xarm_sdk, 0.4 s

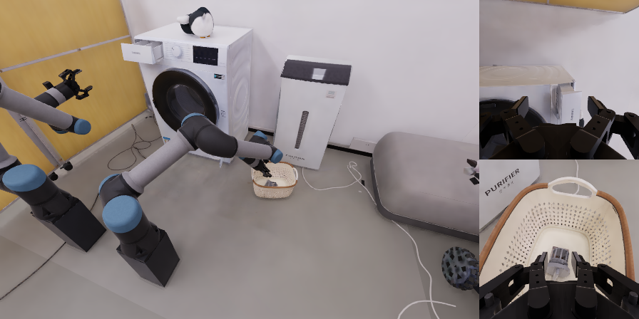R 693 -638 165, 34 -55 -77, -85 -53 0, 36. L 519 375 710, 99 -8 14, -14 1 99, 85. Camera -239 -771 1142, 69 25 -68, 34 -94 0
right.set_servo_cartesian([693.3, -638.2, 165.3, 180.0, -40.0, -58.2])
right.set_gripper_position(358)
left.set_servo_cartesian([519.1, 375.1, 710.3, 81.9, 0.0, 85.2])
left.set_gripper_position(850)

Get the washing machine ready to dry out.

right.set_servo_cartesian([688.3, -629.1, 258.8, 180.0, -40.0, -58.2])
right.set_gripper_position(362)
left.set_servo_cartesian([519.1, 375.2, 710.3, 81.9, 0.0, 85.2])
